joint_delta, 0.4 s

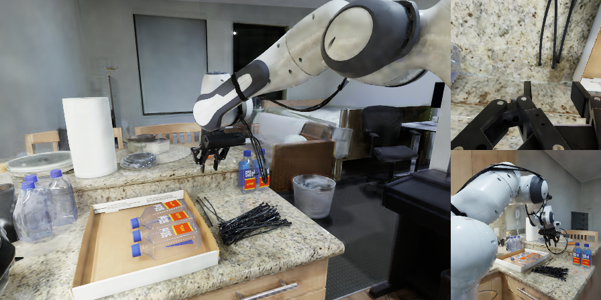R joints 1 44 10 -75 -15 135 17, 810 106 146, 29 -1 -96, -1 100 -1, 48. Camera 10 431 438, 87 -43 -25, -44 -90 -1

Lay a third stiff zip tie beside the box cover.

R510479521666558153506541
